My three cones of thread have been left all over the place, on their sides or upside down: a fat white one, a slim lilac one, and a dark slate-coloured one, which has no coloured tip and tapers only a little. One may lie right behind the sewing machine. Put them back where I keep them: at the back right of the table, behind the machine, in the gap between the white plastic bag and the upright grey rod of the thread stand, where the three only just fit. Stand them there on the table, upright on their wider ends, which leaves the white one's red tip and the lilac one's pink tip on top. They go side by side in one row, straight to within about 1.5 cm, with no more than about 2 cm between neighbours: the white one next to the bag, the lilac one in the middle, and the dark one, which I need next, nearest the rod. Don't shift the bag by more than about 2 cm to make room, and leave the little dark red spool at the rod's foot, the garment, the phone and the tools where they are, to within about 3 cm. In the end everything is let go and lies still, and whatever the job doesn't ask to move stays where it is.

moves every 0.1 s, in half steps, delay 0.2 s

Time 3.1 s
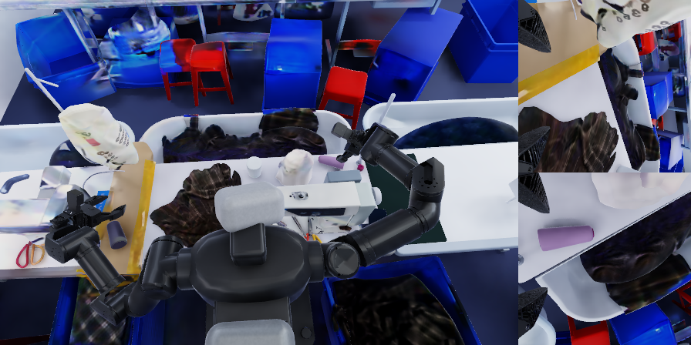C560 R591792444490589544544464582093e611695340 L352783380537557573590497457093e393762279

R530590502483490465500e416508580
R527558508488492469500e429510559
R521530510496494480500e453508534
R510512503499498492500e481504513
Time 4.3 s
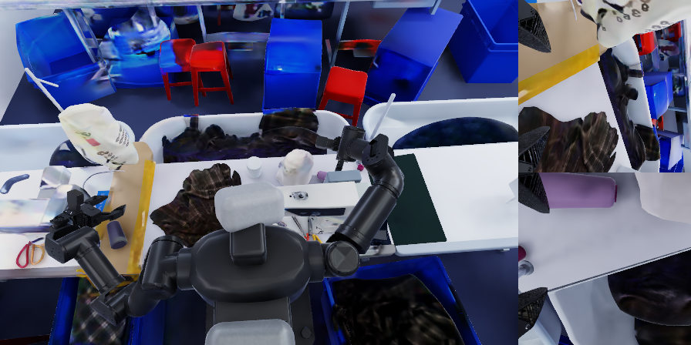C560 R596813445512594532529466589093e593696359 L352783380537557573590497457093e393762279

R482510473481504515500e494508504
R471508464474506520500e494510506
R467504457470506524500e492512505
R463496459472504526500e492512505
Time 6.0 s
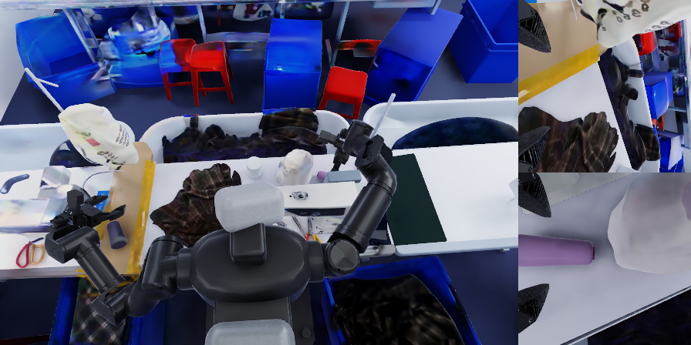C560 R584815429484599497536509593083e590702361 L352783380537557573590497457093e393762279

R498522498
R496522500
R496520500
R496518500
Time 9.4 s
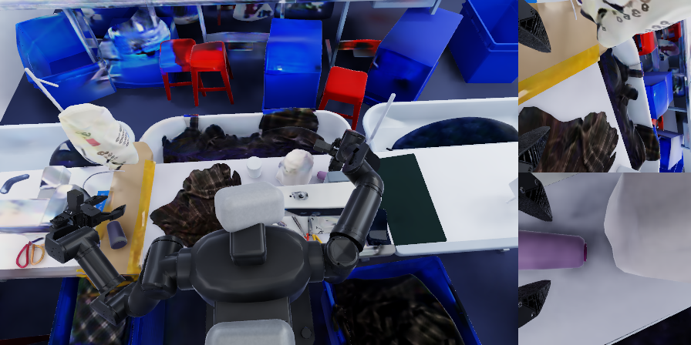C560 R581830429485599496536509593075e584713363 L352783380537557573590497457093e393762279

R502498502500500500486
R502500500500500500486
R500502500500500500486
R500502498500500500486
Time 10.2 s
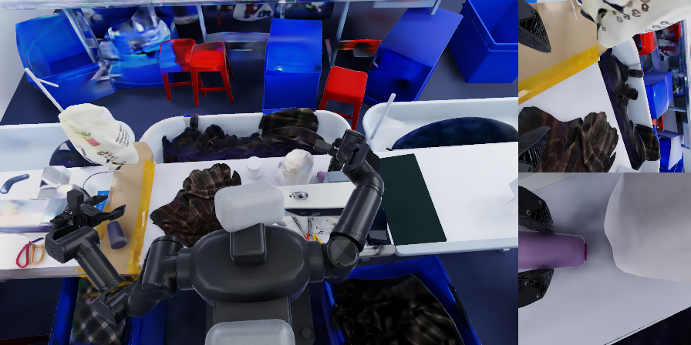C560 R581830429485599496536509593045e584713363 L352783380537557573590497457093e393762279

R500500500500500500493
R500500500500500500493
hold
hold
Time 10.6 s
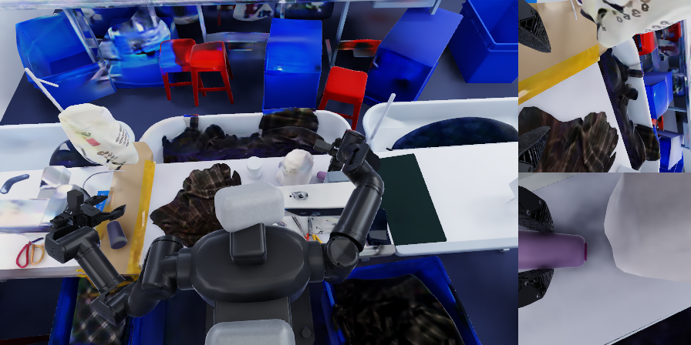C560 R581830429485599496536509593045e584713363 L352783380537557573590497457093e393762279

hold
R504490504
R507480509
R511472515
R509480511
R511482509
R515478509
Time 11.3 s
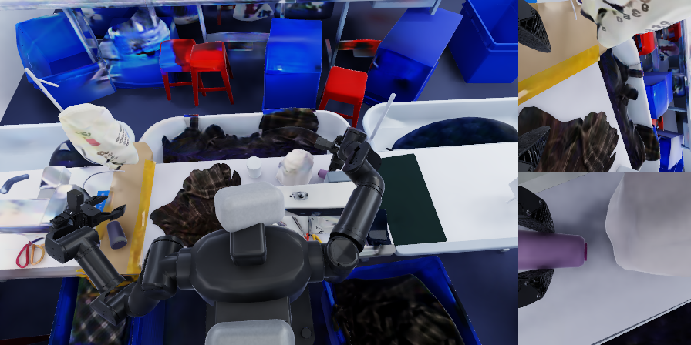C560 R582827430484599496536510593045e584712363 L352783380537557573590497457093e393762279

R517472513502498498490
R519472514
R515472511
R511484507
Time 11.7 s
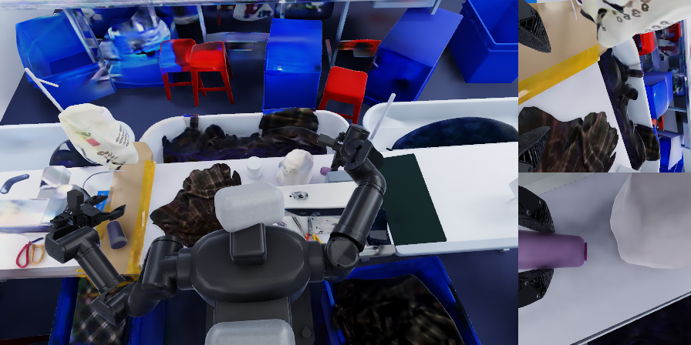C560 R585823431485599496535509593045e585710363 L352783380537557573590497457093e393762279

R518488505502498500490
R524488502500496498490
R532486501500496496490
R528486502
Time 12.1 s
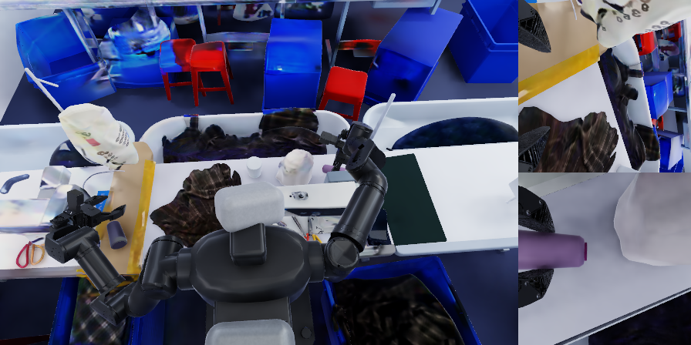C560 R589819432486599496534509594045e586709363 L352783380537557573590497457093e393762279

R530486502502496498490
R532488503
R520490502
R522492500500496498490
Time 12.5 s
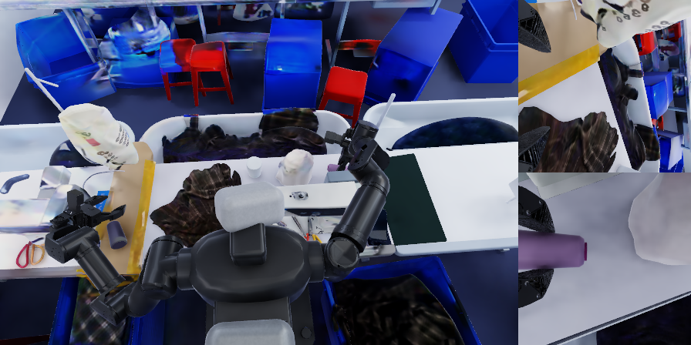C560 R594817432487599496531508595045e587709362 L352783380537557573590497457093e393762279

R524492498500494498490
R532492499500496496490
R532494497500494496490
R530494496500494498490
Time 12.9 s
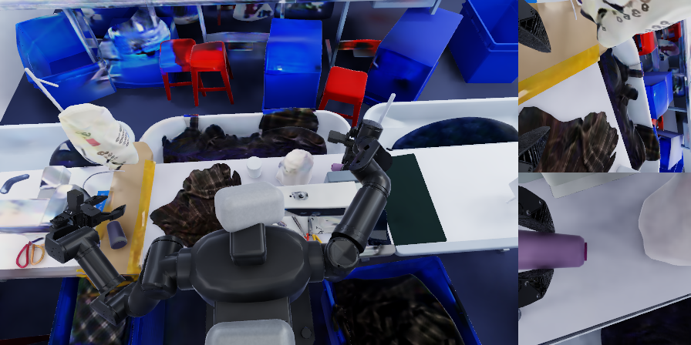C560 R598815432488599496528507596045e588709361 L352783380537557573590497457093e393762279

R533494495500496498490
R522496498
R520494496500496498490
R525492494502490496490
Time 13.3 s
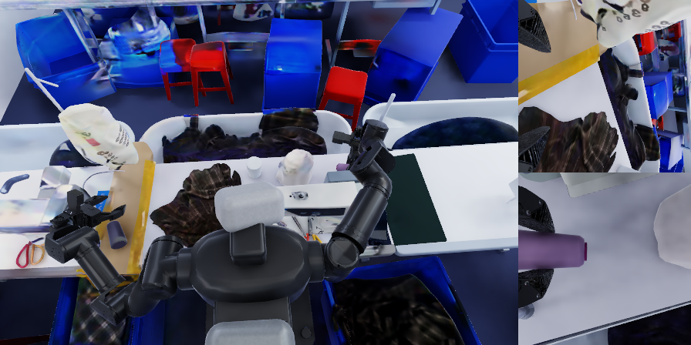C560 R603814431490599495524507597045e590710361 L352783380537557573590497457093e393762279

R533490493502490496490
R529490492502490498490
R529490492500490496490
R531490494500492496490
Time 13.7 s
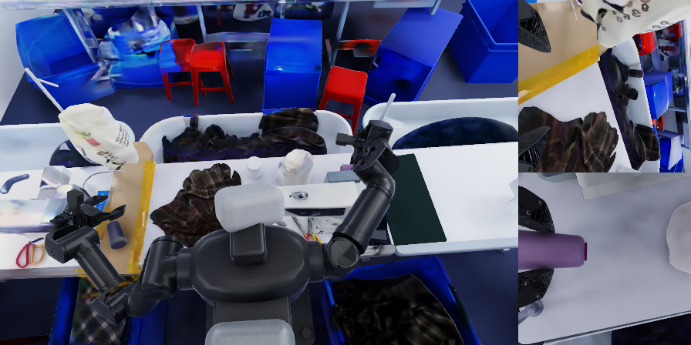C560 R609813430493600496517505598045e592709359 L352783380537557573590497457093e393762279

R527488494502488496490
R531490488502486494490
R525490486502486496490
R525490488502486496490
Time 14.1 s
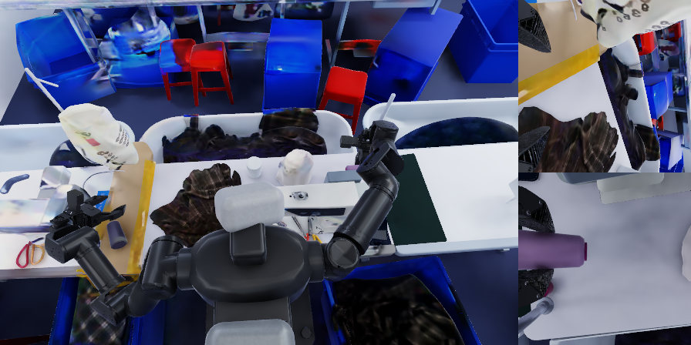C560 R614812428496600496509505599045e594708358 L352783380537557573590497457093e393762279

R523490490502488496490
R519490489504486496490
R519490487504482496490
R521488484502482496490
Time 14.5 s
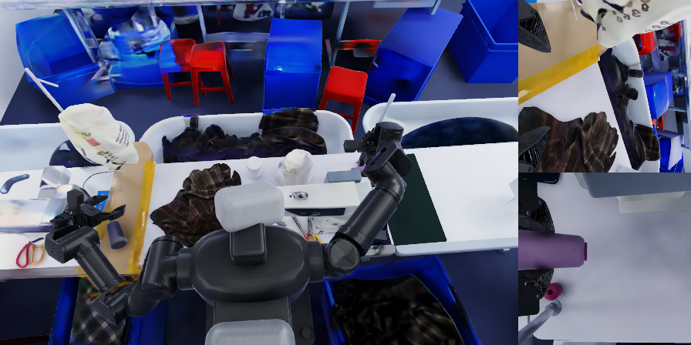C560 R619810425500600498497502600045e598704355 L352783380537557573590497457093e393762279

R521490486502484496490
R519490485502484496490
R521492484502482496490
R521492484504480496490
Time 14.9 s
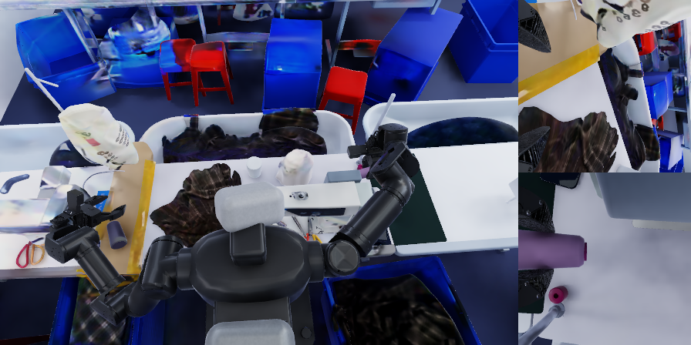C560 R623809421503600499484501599045e602700352 L352783380537557573590497457093e393762279

R517494485502484498490
R515494485502484498490
R521494486504482498490
R522496480502480500490
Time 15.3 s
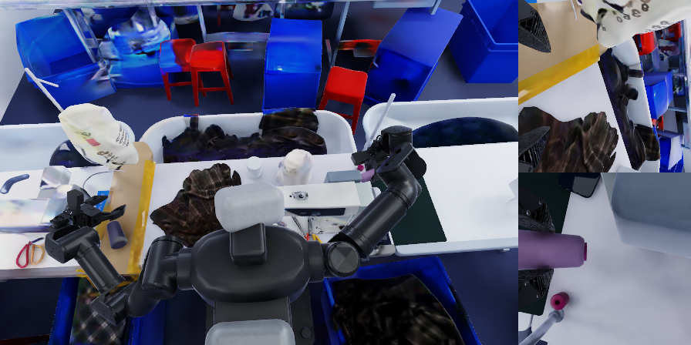C560 R627808418505600502471500596045e605697350 L352783380537557573590497457093e393762279

R517496485502484498490
R519496487502484498490
R517498485504480502490
R525500482504480500490
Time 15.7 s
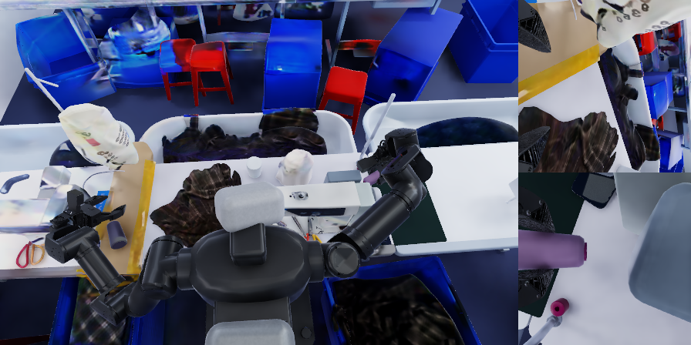C560 R630807414505600503457499590045e607696347 L352783380537557573590497457093e393762279

R520502481502486500490
R515500487502486502490
R517500485502482502490
R524504480502480500490
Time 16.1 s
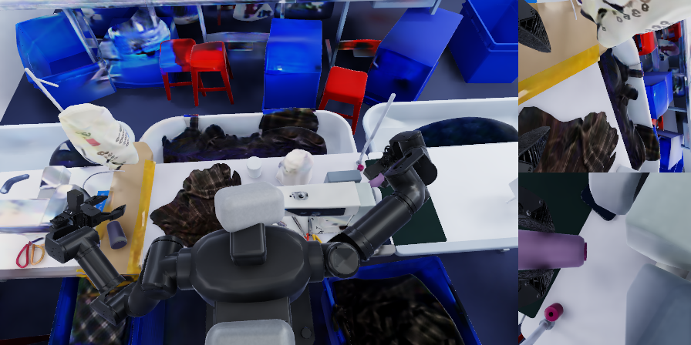C560 R633808411504600506447497585045e608697346 L352783380537557573590497457093e393762279

R517504485502486500490
R517504483500486502490
R516506481500482504490
R522506482500482500490
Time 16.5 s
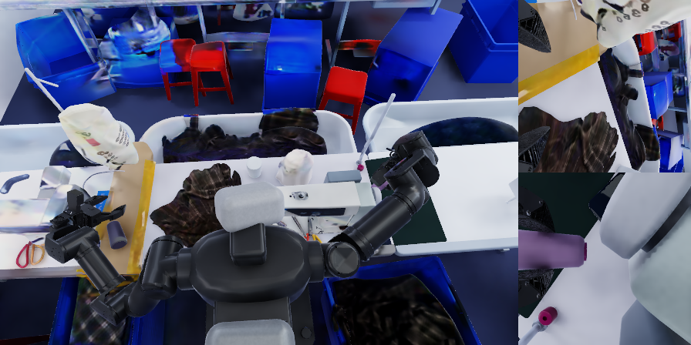C560 R637808407501600507435495576045e608699346 L352783380537557573590497457093e393762279

R515504485500484500490
R513504485500484502490
R518506481498482502490
R520508479498482500490
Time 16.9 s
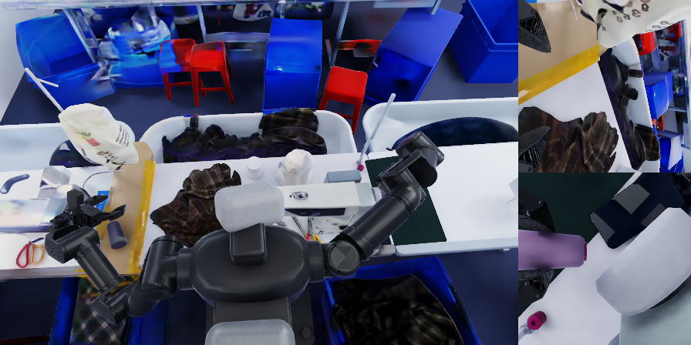C560 R640809404499600507427494568045e607701347 L352783380537557573590497457093e393762279

R520508479498482500490e494508506
R516508477498484502490
R518508479498484500490
R518506477496482500490
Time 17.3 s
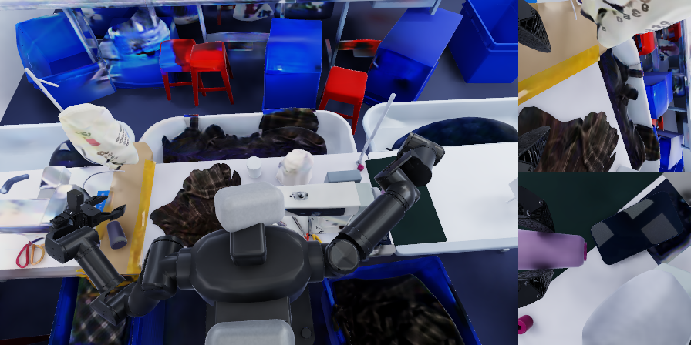C560 R644811399496600505418494556045e605705349 L352783380537557573590497457093e393762279

R514506479496482500490
R511506487498488498490
R509504485498490500490
R512504481498486502490
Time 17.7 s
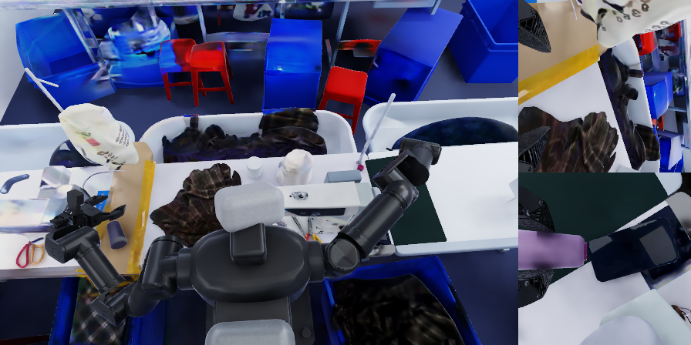C560 R647813394497600503412496546045e605705349 L352783380537557573590497457093e393762279

R516506477496484500490
R516506477496484500490
R511504483498488502490
R512504481496490500490
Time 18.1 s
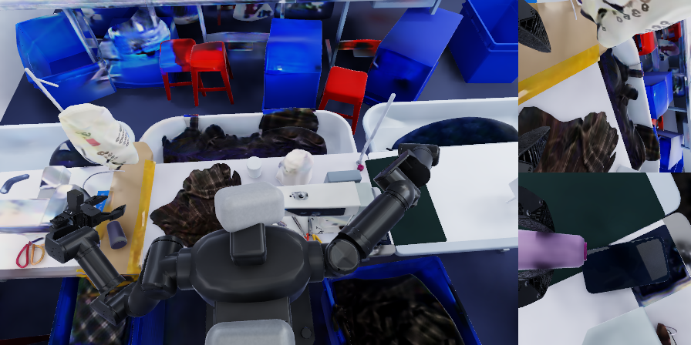C560 R650814390496600500407497536045e605704349 L352783380537557573590497457093e393762279

R514506479496486500490
R514508477496484500490
R516508475496486500490
R512506481496488500490
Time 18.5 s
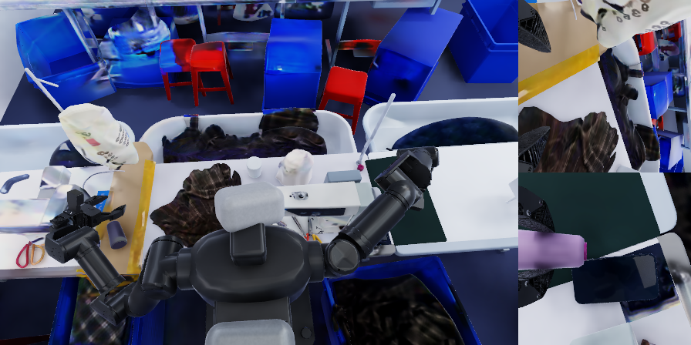C560 R653815386497600497404498527045e606704348 L352783380537557573590497457093e393762279

R514506481496488500490
R514506479496486500490
R516508475496486500490
R514508477496486502490
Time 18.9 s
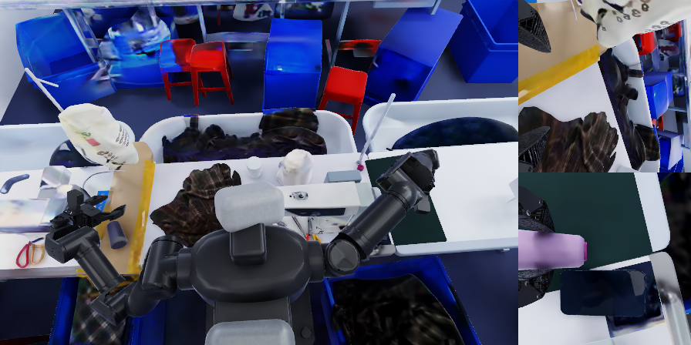C560 R656817382498600493401499517045e607704347 L352783380537557573590497457093e393762279

R512506479496488500490
R512510477496488500490
R512512481498488500490
R514514481496488500490
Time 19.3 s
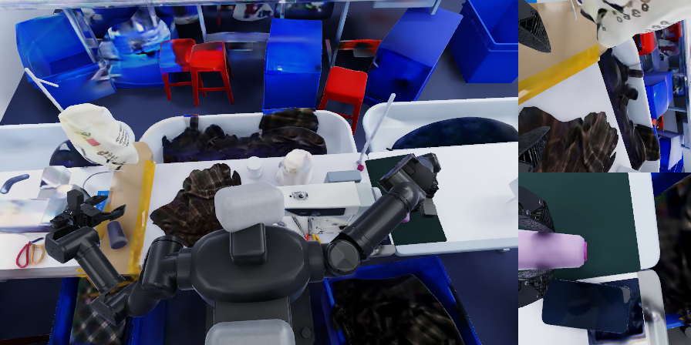C560 R659818377499600491400499507045e608704346 L352783380537557573590497457093e393762279

R512512481496490500490
R511510483496490498490
R507510485498492500490
R507508489498494500490
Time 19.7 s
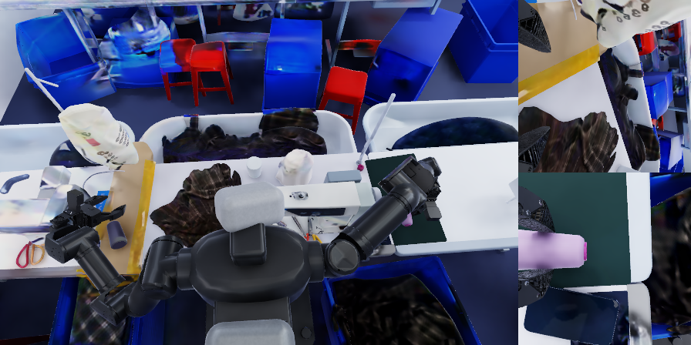C560 R661821374500599488400500500045e609704345 L352783380537557573590497457093e393762279

R505510492
R502512496
R498512502
R498512504
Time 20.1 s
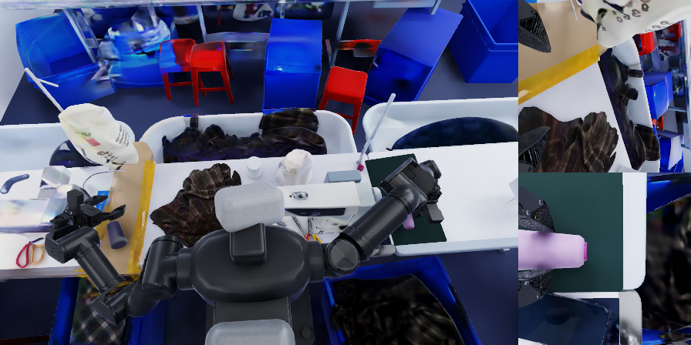C560 R662823372501599487400500496045e609705345 L352783380537557573590497457093e393762279

R498510504
R498510502
R498508502
R498508502
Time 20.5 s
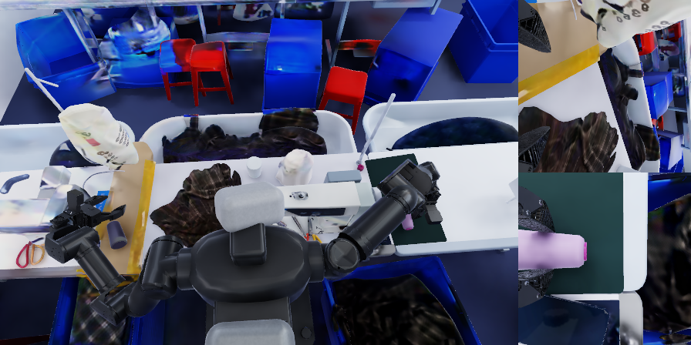C560 R662825372501599487400500496045e608708345 L352783380537557573590497457093e393762279

R498506504500498502490
R498506504
R500506502
R500506502
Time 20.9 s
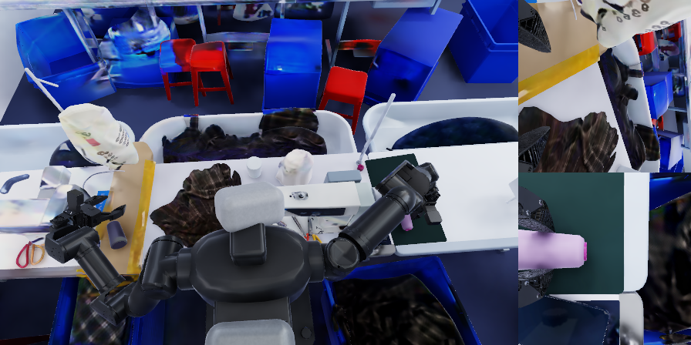C560 R662826372500599487400500496045e608710345 L352783380537557573590497457093e393762279

R498506504
R498504504
R498504504
R498506504
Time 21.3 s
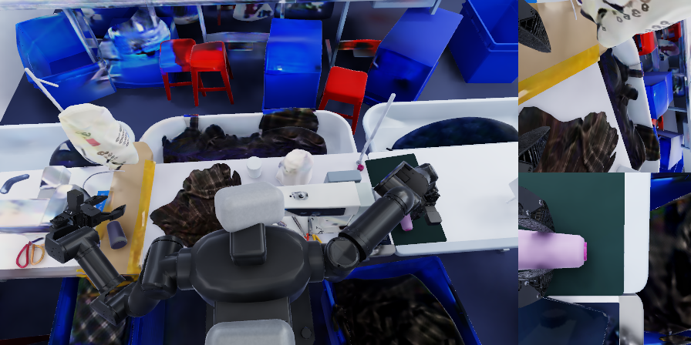C560 R663827371500599486400500495045e607712345 L352783380537557573590497457093e393762279

R498506504
R498504502
R498504504
R498506504
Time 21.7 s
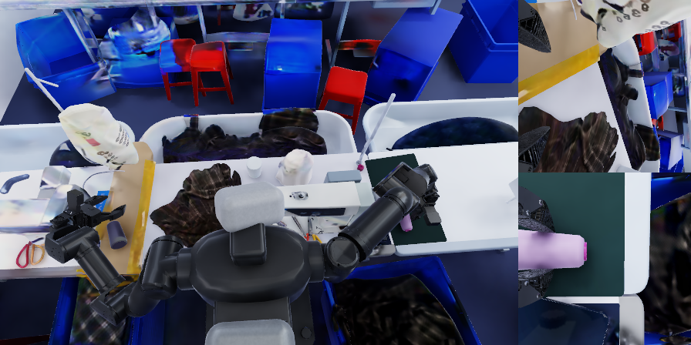C560 R663828371500599486400500495045e607713346 L352783380537557573590497457093e393762279

R498504504
R498502502
R498500504
R498500504
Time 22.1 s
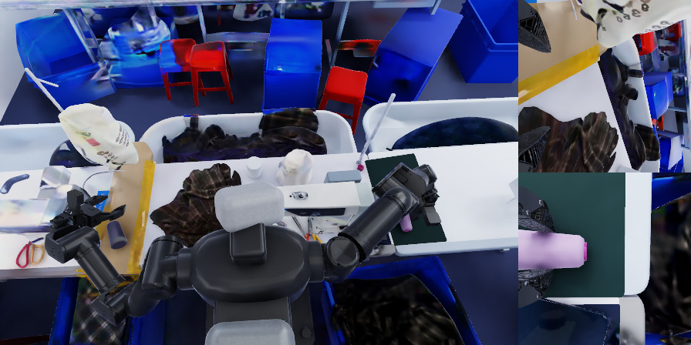C560 R663829371501599486400500495045e607714346 L352783380537557573590497457093e393762279

R498500504
R498500504
hold
hold
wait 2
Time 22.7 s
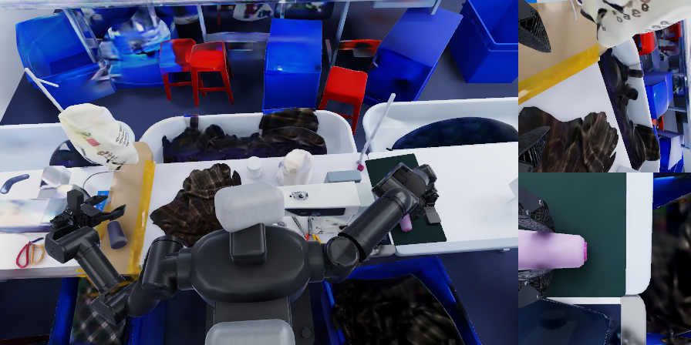C560 R662829372500599487400500495045e607714346 L352783380537557573590497457093e393762279

R500500500500500500537
R500500500500500500537
R500500500500500500529
R500500500500500500512
hold
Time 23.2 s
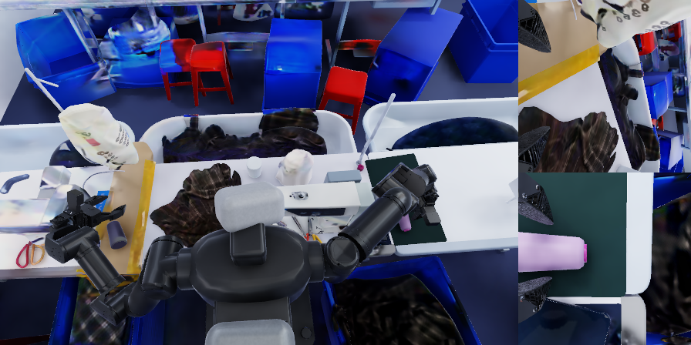C560 R662829372500599487400500495074e607714346 L352783380537557573590497457093e393762279

hold
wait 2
R500500502508500501500
R500500504516500501500
R498498502526500504500
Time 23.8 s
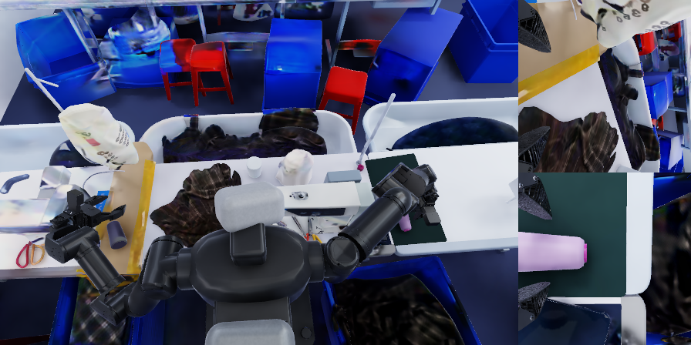C560 R662829373501599489400500495081e609711343 L352783380537557573590497457093e393762279

R496498506532500506500
R494498504534502507500
R495498508536502507500
R492498503522502506500
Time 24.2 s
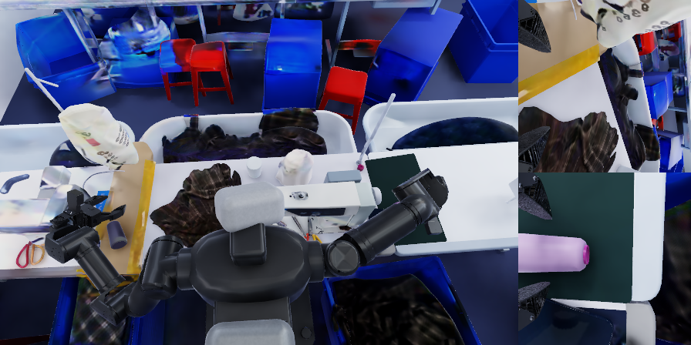C560 R663829374499599510400499494081e617703333 L352783380537557573590497457093e393762279

R496498504522502504500
R497496514530502504500
R496502496520504506500
R496500504524502504500
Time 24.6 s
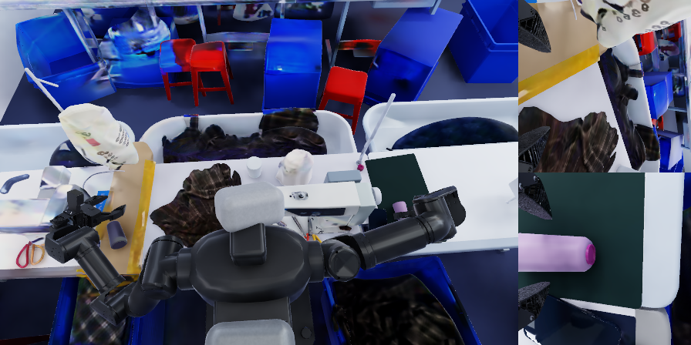C560 R663829375496596529400497494081e623701319 L352783380537557573590497457093e393762279

R499496514534500505500
R496506494520502506500
R498506494520502504500
R497498508534502505500
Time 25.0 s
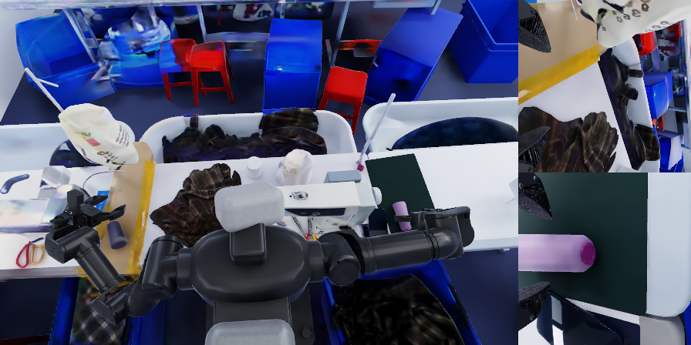C560 R662829376493589545400495495081e626704309 L352783380537557573590497457093e393762279

R497508488534504507500
R499510488532504504500
R500506496534504505500
R500502500536504505500
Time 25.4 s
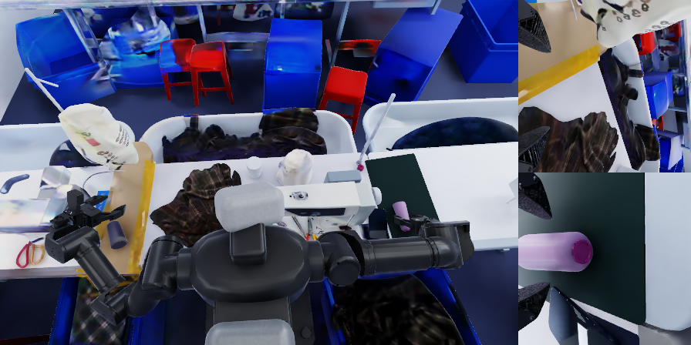C560 R662828378491576564400494494081e626711303 L352783380537557573590497457093e393762279

R502498504538504505500
R502498506538504505500
R503500508532506504500
R503498508526506504500
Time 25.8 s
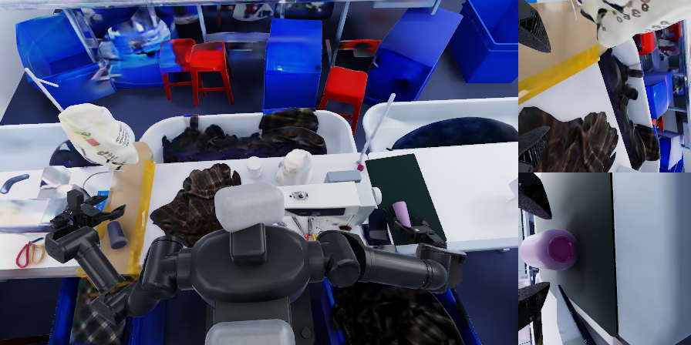C560 R661828378490554584401491493081e621729292 L352783380537557573590497457093e393762279

R503496508514502501500
R504500504
hold
R498504500
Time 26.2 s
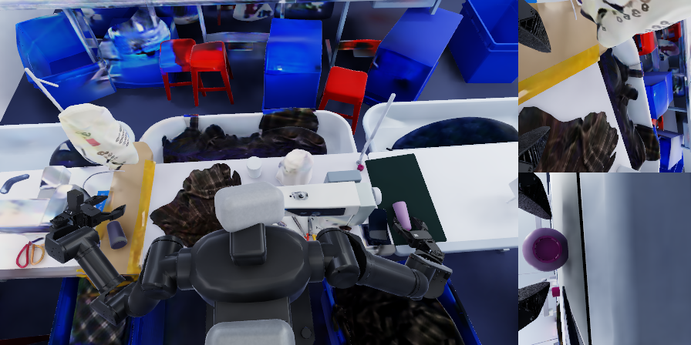C560 R662827379491544589401491494081e615740290 L352783380537557573590497457093e393762279

R496504500
R496504500
R496502500
hold
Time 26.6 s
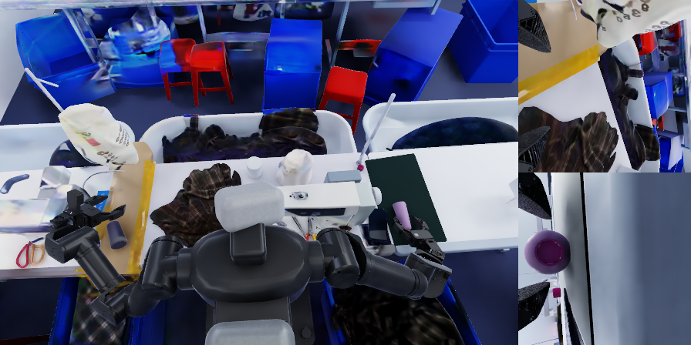C560 R662827379491544589401491494081e615740291 L352783380537557573590497457093e393762279

hold
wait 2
R502500500500500500493
R502500500500500500493
R500500500500500500486
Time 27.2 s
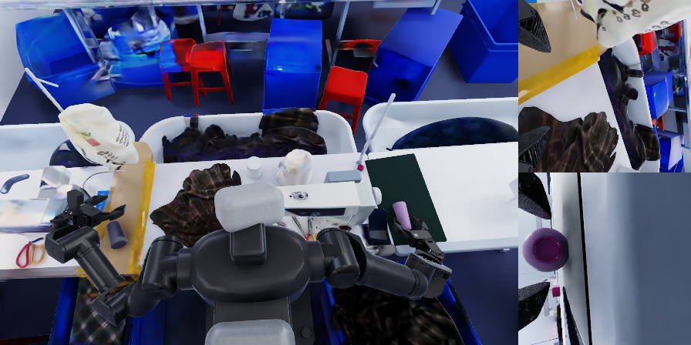C560 R662828379490544589401490494080e615740291 L352783380537557573590497457093e393762279

R498500500500500500486
R498500500500500500486
R502500500500500500486
R502498500500500500486
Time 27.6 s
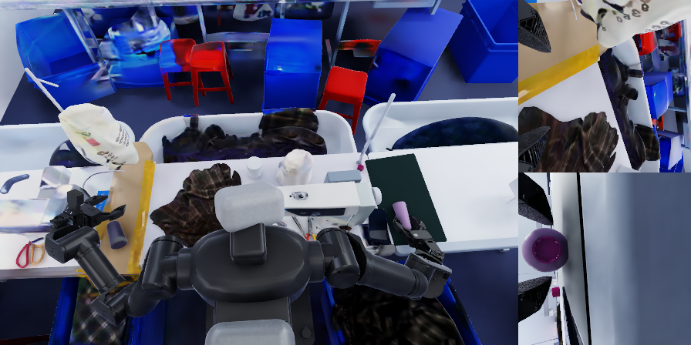C560 R662828379490544589401490494063e615740291 L352783380537557573590497457093e393762279

R500500502500500500486
R500500500500500500486
R500500500500502500486
R500500500500502500486
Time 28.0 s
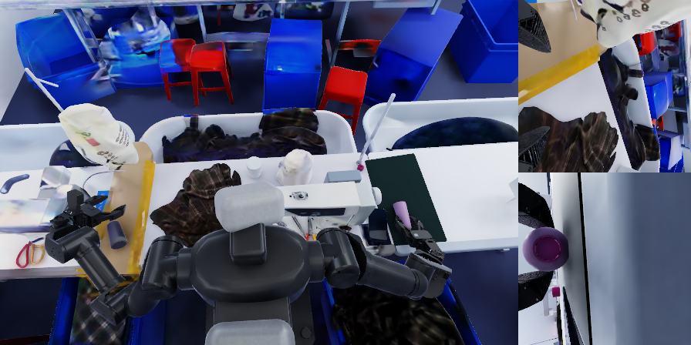C560 R662828379490544589401490494048e615740291 L352783380537557573590497457093e393762279

R500500500500500500493
R500500500500500500493
R500500500500500500493
hold
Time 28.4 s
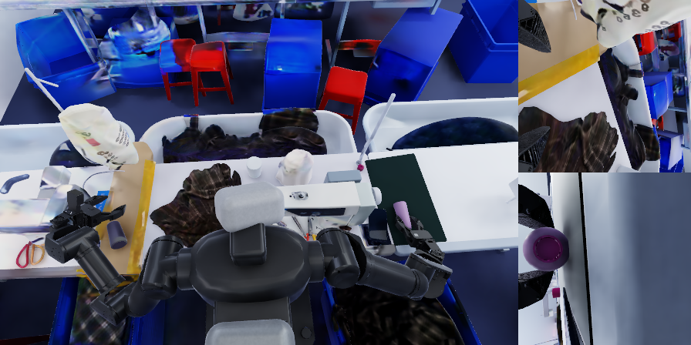C560 R662828379491544589401491495048e616739290 L352783380537557573590497457093e393762279

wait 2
R500488500
R500476500
R500468500
R500482498
R498484500500500502490
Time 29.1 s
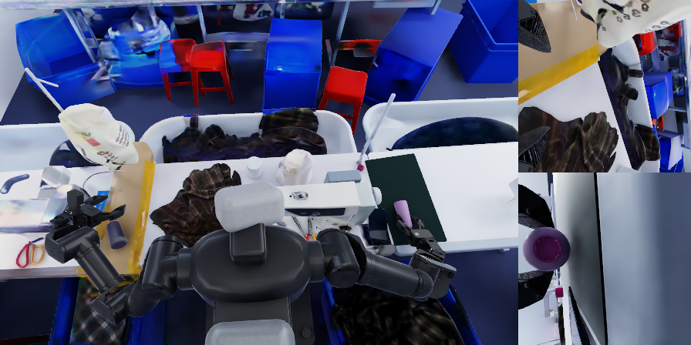C560 R662824379491544589401491495048e618735289 L352783380537557573590497457093e393762279

R498476504500500504490
R498468506498500504490
R498470504498500504490
R496474502498498504490
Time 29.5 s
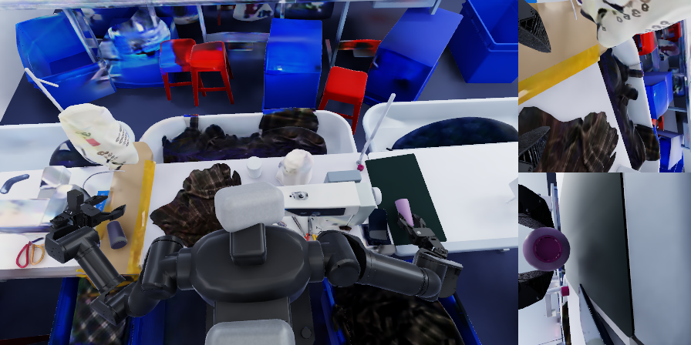C560 R662820379491544589401489495048e620730289 L352783380537557573590497457093e393762279

R493480510495500514490
R489482517492502521490
R486482521492500521490
R484488521492500523490
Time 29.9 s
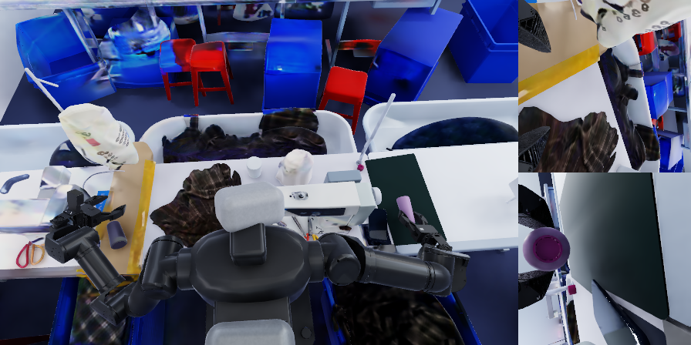C560 R661816380488546588402481497048e624722291 L352783380537557573590497457093e393762279

R486488525492502527490
R490488523494502520490
R494484526495504518490
R488488525490504525490
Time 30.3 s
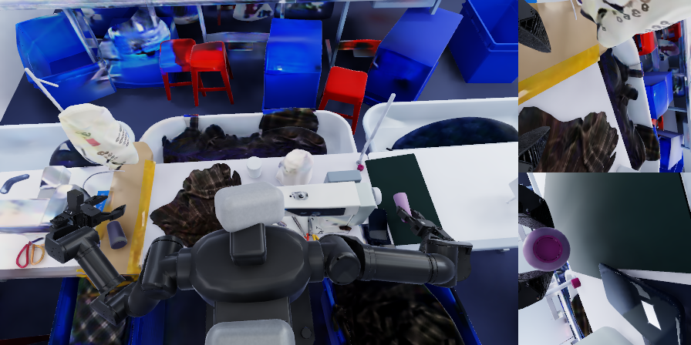C560 R658814384480549585407463500048e625717295 L352783380537557573590497457093e393762279

R488488523492502519490
R494484528495506518490
R486488525488508523490
R490484525493506517490
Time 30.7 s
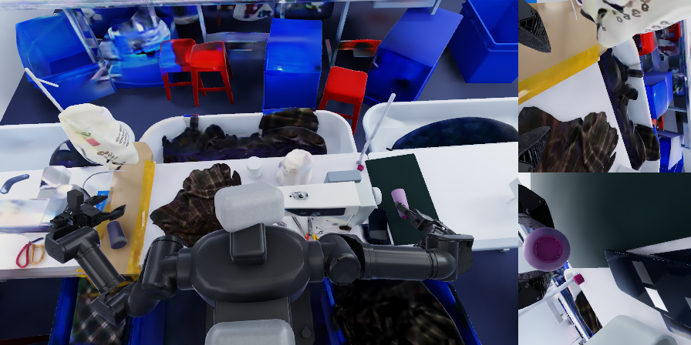C560 R655813388475552582415447507048e626714299 L352783380537557573590497457093e393762279

R492482527491506515490
R488488525486510521490
R492482527493508515490
R492482527491510515490
